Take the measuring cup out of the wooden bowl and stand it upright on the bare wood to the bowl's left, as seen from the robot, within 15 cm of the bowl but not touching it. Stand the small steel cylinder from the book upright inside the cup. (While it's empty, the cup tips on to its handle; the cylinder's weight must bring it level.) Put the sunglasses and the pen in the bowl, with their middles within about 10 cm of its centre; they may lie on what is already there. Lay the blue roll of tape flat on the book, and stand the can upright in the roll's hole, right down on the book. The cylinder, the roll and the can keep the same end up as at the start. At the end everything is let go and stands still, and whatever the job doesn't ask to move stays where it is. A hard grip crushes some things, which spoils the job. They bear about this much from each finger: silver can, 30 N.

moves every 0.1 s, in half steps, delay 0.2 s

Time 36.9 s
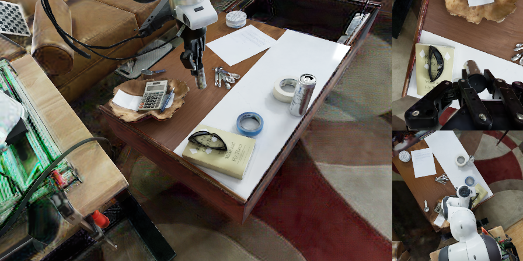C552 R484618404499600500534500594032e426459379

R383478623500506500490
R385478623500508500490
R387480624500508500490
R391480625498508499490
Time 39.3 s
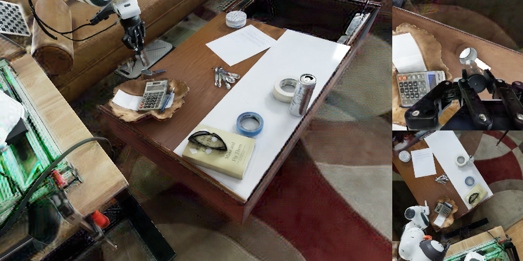C552 R429646467500600499535501594032e397486414

R501510515
R500500513
R499498510
R497498509
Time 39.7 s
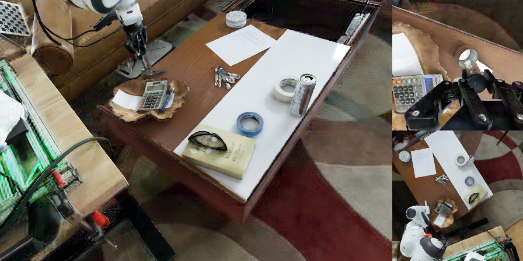C552 R430649468501600499535500594032e397490415

R497498508
R498498506
hold
hold
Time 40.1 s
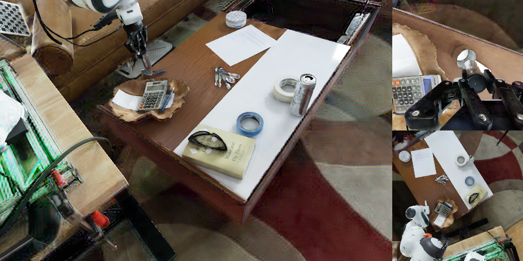C552 R430649469501600500537500593032e397490415

hold
R497500497
R497500497
hold
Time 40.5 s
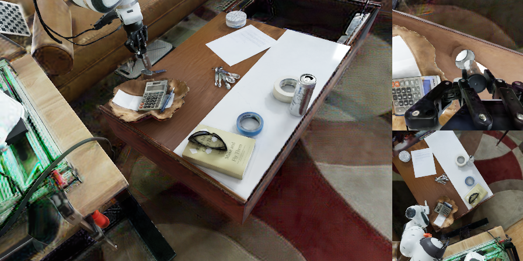C552 R430649469500600500538500593032e397490415

hold
hold
hold
hold
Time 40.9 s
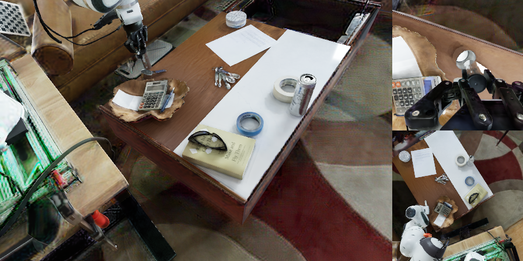C552 R430649469500600500538500593032e397490415

R499504504
R495508507
R495514507
R496518505
R499518504
R499520502
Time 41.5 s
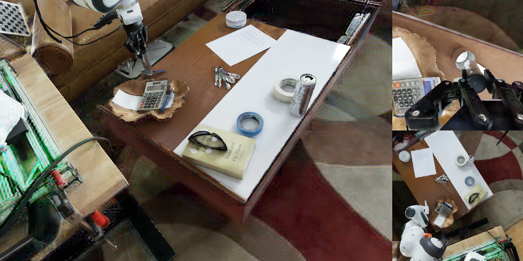C552 R429650470499600500537501593032e397491416

R499520502
R499518504
R501518504
R501520504
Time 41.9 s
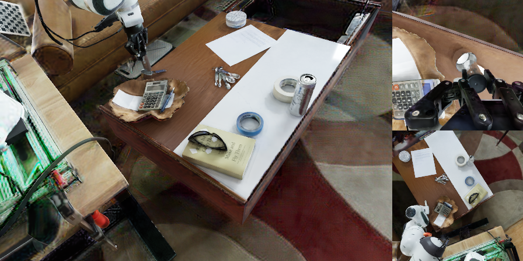C552 R429652469499600499537501593032e397493416

R501518504
R501518504
R501520504
R501518504
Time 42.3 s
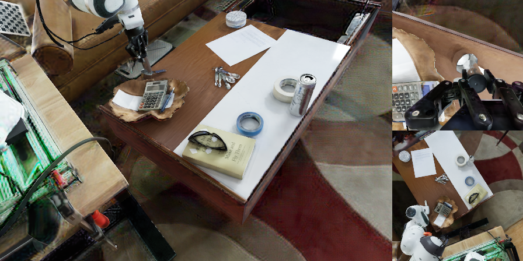C552 R429655469499600499537501593032e397495417

R502520505
R502520505
R502518505
R503520503
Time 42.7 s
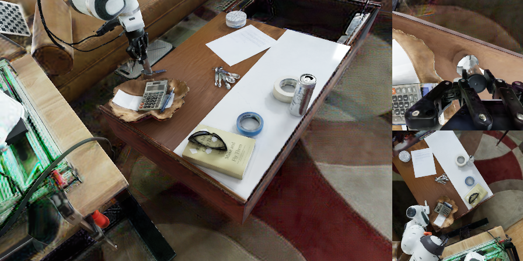C552 R429657469499600499537502593032e397497417

R501526503
R500500500500500500490
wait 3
R497500497
R493498495
R489498494
R486496493
R487502494
R492506493
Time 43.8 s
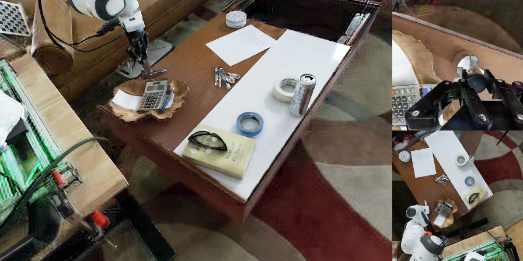C552 R428657470499600499537501593031e397497417

R496510492
R498514493
R499516496
R500518500
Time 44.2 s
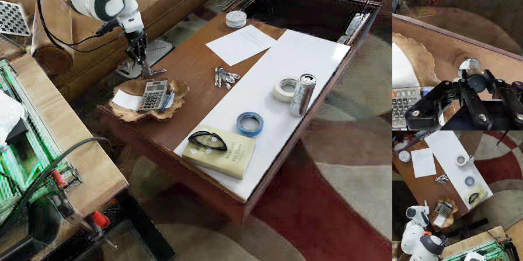C552 R427658470499600499537502593031e397498417

R497518501
R494518500
R496514501
R494514500
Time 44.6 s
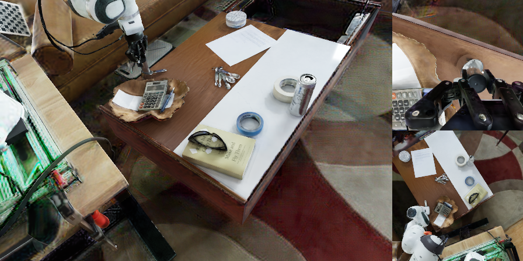C552 R427660468498600498537503593031e397499417

R494514500
R496512501
R496514501
R494516500504500495490
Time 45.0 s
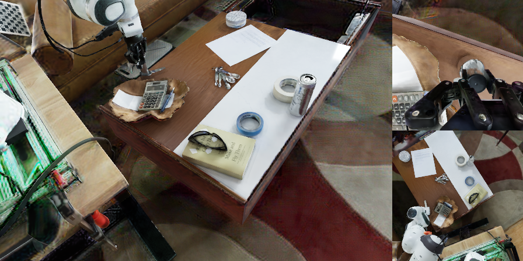C552 R425661467497600497537504593031e397500417

R497514503504500495490
R499516504506500496490
R502518507506500496490
R504520508506500496490
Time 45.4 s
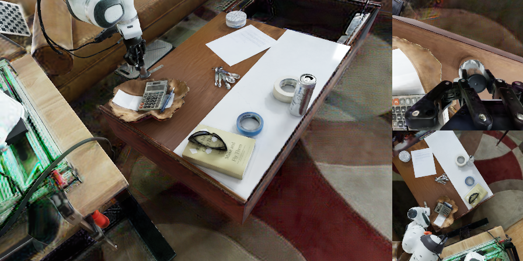C552 R424663467497600497537504593031e397501418

R504526506506500496490
R504530506506500496490
R500500500500500500490
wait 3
R500500500500500500521
R500498500500500500521
R500498500500500500521
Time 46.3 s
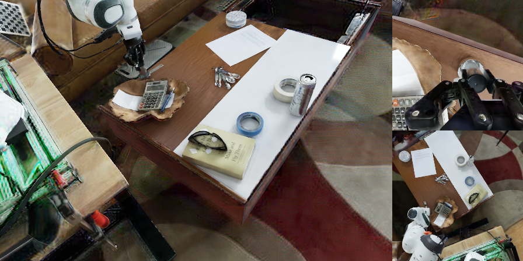C552 R424663467497600497537504593031e397501418

R500498500500500500511
hold
R500496500
R500484500
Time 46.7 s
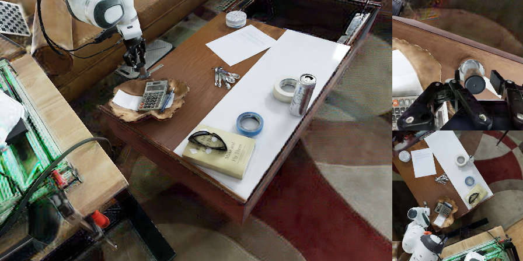C552 R424663467497600497537504593053e397501418

R500470500
R501434496
R501400492
R514384467
R527380442
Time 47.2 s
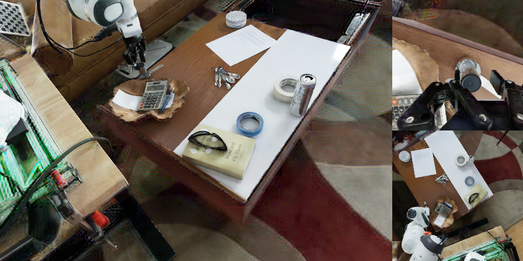C552 R424659469497600498537503593053e397497417

R550408399
R567438367
R587468342498498499532
R598486335501498498532
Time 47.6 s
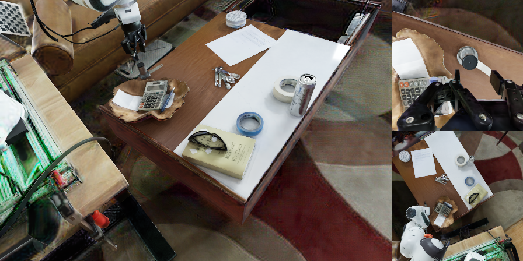C552 R430646462497600497538504592053e401486413

R597494337505496498530
R592494344505496498520
R590492351505494498510
R590490356505494498500
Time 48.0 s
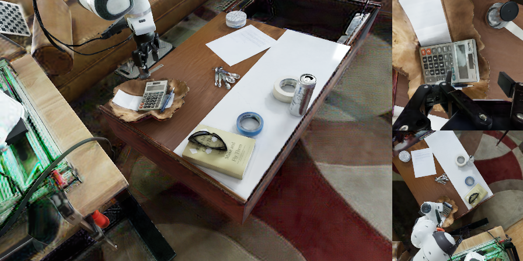C552 R447647437497600496540505592084e414482406

R591488360506494496500
R591490360506494496500
R593490359506494496500
R593492361506492496500
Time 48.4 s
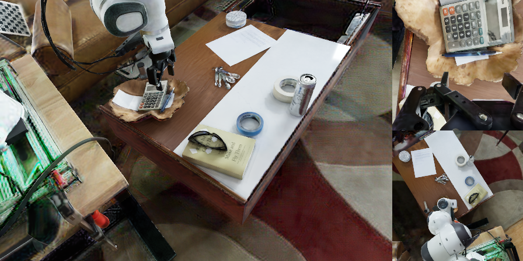C552 R462648415498600496541504591085e429481395

R593494361506492496500
R594496363506492496500
R589498372506492496500
R586500382506492496500
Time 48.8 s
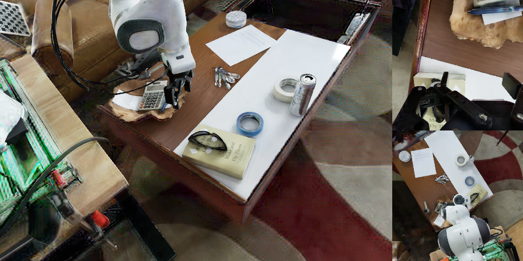C552 R477649392498600497541503591085e442481380

R575502407506494496500
R563506429504494495500
R544508454503492497500
R529510472503492499500
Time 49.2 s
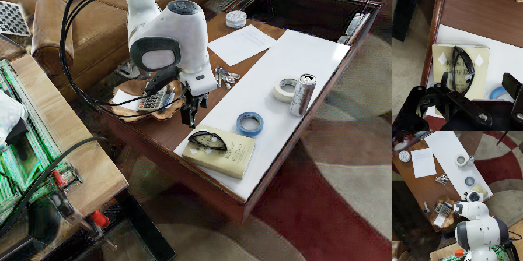C552 R489648374499600499542502591085e449482367

R516512491502492501500
R508510501502492501500
R503508503502492501500
R501508504500492500500
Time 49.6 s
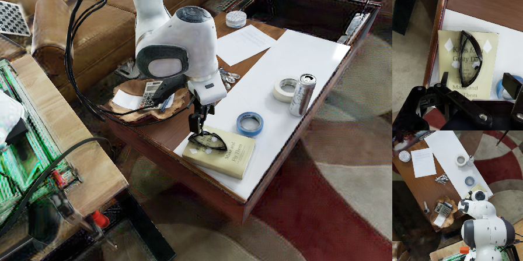C552 R493648370500600499542501591085e451482362

R501506503500492500500
R502506501500492500500
R503506499
R503504499
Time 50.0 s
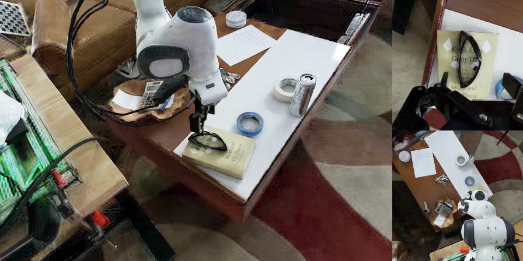C552 R493649370499600499540501592085e451483362

R501502496
hold
hold
hold
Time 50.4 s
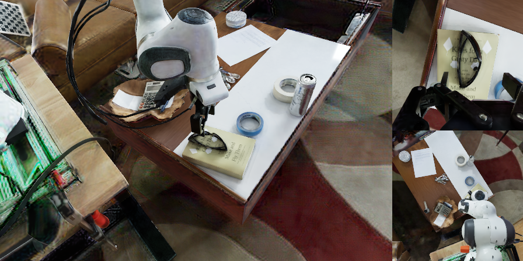C552 R493649370499600499538501592085e452483362

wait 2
R501510503
R503522503
R506552506
R510582508503498499500
R511602506
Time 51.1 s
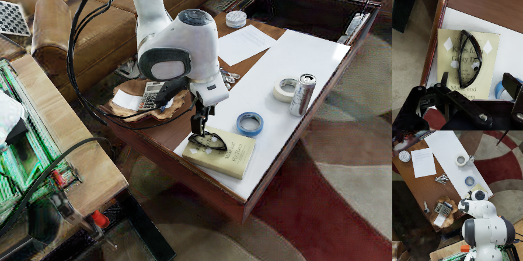C552 R493651370499600499538501593085e452486362

R511612504
R512602502
R514590503502500494500
R515566505500500494500
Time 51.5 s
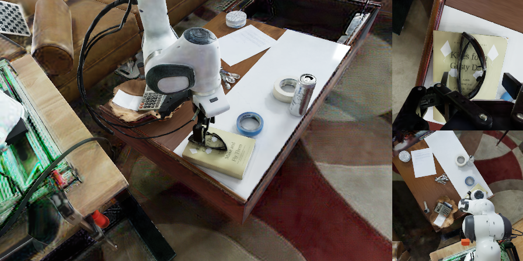C552 R493664370497600500537501593085e455496362

R515546505500500494500
R515526505500500494500
R513512505500500494500
R508500503500500494487
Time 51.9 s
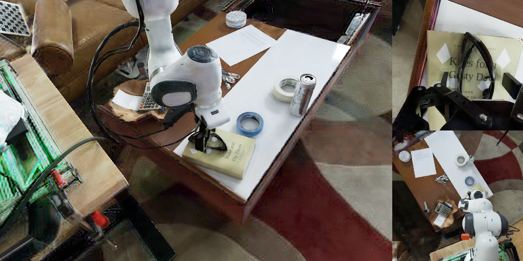C552 R493672370497600500537501593085e456504362

R502492501500500494487
R500492500500500494460
R495500490499502496468
R495500490499502496469
